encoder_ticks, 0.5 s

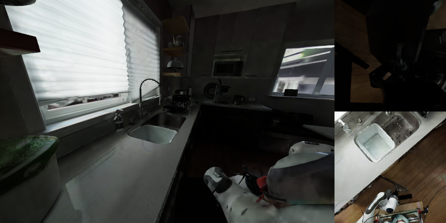R joints 92 69 -41 -148 165 161 29, 328 -38 -236, 45 -35 -83, 68 -47 56, 15. Camera 138 549 433, 76 -58 -29, -60 -80 3
3095,2834,1586,369,3929,3883,2377,15

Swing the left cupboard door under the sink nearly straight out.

3092,2753,1636,404,3915,4031,2511,0
